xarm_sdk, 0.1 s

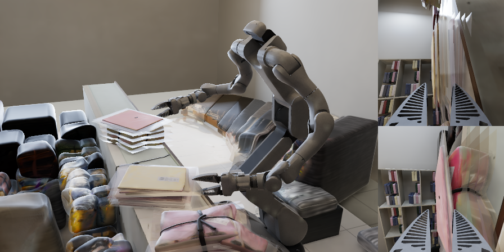R 398 -539 169, 97 17 -19, -19 -3 -98, 53. L 428 264 80, 87 -47 -15, -13 7 -99, 59. Camera 987 1682 918, -33 -88 -34, -94 35 0
right.set_servo_cartesian([397.7, -539.1, 168.6, -101.2, 0.1, -79.9])
right.set_gripper_position(376)
left.set_servo_cartesian([427.7, 264.1, 80.1, -98.6, 0.1, -118.4])
left.set_gripper_position(419)

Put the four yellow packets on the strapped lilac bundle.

right.set_servo_cartesian([364.5, -545.1, 173.9, -100.7, 0.3, -80.0])
right.set_gripper_position(389)
left.set_servo_cartesian([427.7, 264.0, 80.0, -98.6, 0.0, -118.4])
left.set_gripper_position(427)
